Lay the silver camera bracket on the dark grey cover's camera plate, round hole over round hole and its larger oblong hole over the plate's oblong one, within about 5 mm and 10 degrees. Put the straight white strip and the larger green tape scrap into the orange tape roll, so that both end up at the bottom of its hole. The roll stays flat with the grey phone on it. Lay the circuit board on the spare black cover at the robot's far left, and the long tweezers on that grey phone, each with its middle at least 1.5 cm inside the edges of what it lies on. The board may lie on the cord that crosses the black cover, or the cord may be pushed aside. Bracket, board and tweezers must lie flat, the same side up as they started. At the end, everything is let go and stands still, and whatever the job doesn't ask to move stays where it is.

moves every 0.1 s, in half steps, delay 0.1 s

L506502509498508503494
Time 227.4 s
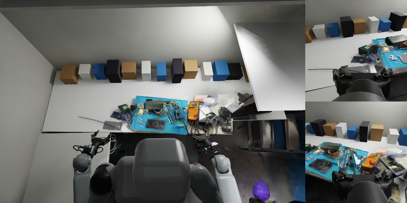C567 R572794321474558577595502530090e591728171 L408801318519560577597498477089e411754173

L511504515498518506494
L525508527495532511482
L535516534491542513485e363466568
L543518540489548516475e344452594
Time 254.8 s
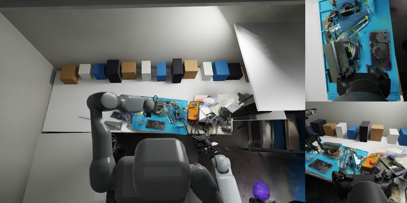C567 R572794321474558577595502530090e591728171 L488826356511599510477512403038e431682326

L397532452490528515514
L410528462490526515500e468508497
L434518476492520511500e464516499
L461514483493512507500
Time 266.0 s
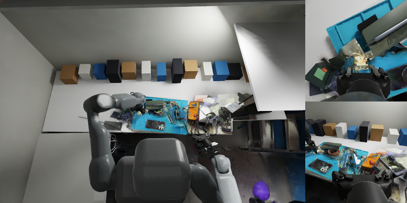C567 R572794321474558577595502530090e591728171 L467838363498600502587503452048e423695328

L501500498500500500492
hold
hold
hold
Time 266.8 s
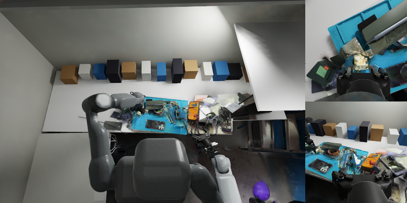C567 R572794321474558577595502530090e591728171 L466835362498600502587503452048e421692327

L447464471
L425470460e459444471
L404484445e454444468
L390492438
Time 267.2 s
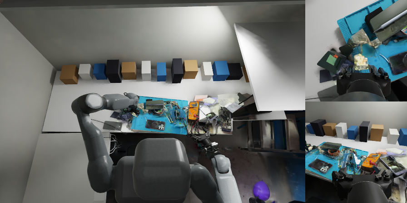C567 R572794321474558577595502530090e591728171 L455828356498600503587503451048e412683322

L384508432
L389516432e456472469
L400530438e475482480
L402538444
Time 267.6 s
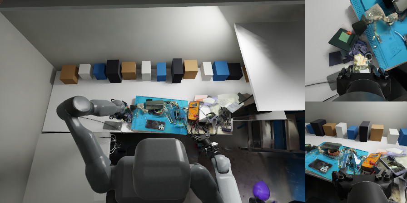C567 R572794321474558577595502530090e591728171 L433830344498600503587503451048e401678315

L429546458
L451550469
L474544485e507528515
L483538493e515524517
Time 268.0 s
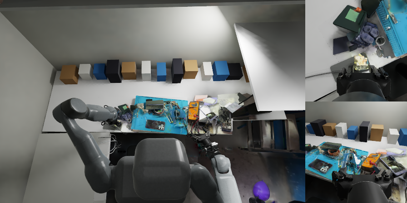C567 R572794321474558577595502530090e591728171 L420840337498600502587503451048e397681314

L493528500
L496520502
L499510504500498500514
L501504506500498500512
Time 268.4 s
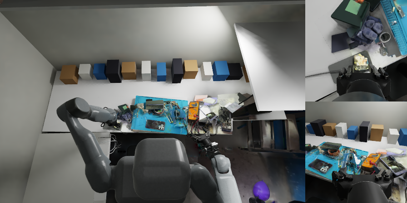C567 R572794321474558577595502530090e591728171 L418845336498600502588503452049e398685316

L502500504500500500509
L503500502
L505498503
L503498502
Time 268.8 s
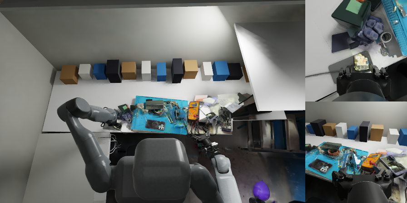C567 R572794321474558577595502530090e591728171 L418845336497600502588503452059e398685317

L503498502
L502498504
L502500504
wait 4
L503484499
L503470499
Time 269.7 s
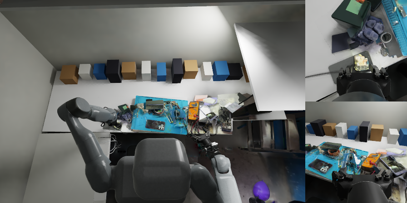C567 R572794321474558577595502530090e591728171 L418845336497600502588503452059e398685317

L501450496
L496440488
L493438483
L490442479
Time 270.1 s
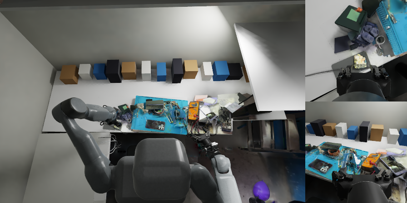C567 R572794321474558577595502530090e591728171 L420835336498600502587503451059e398677313

L491458482e513452482
L491472484e518464491
L490486490
L490496493
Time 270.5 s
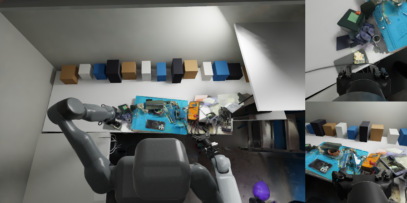C567 R572794321474558577595502530090e591728171 L420827334498600502587503451059e399669309

L490502493
L490502493
L490502493
L493502495
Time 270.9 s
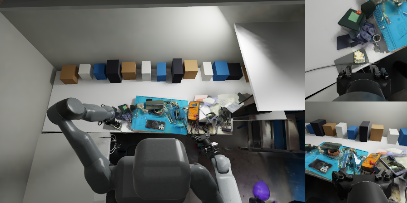C567 R572794321474558577595502530090e591728171 L419826334498600502587503452059e399668309

hold
hold
hold
hold
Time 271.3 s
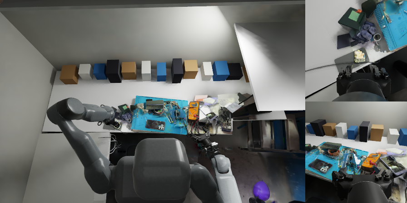C567 R572794321474558577595502530090e591728171 L418826333498600502588503452059e399668309

hold
hold
hold
hold
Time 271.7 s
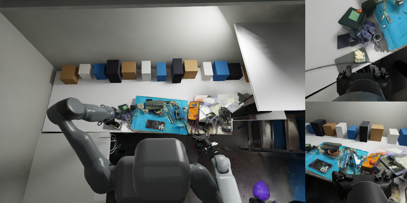C567 R572794321474558577595502530090e591728171 L418827333498600502588503452059e399668309

hold
hold
hold
hold
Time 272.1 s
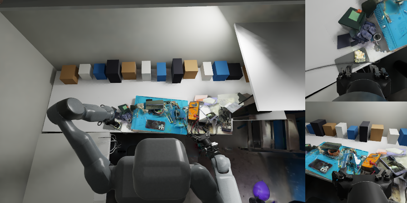C567 R572794321474558577595502530090e591728171 L418827333498600502588503452059e399668309

hold
hold
hold
hold
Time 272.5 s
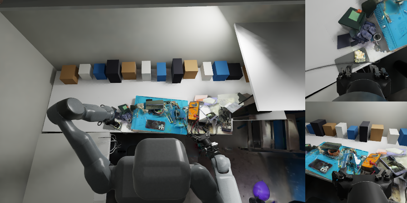C567 R572794321474558577595502530090e591728171 L418827333498600502588503452059e399668309

done
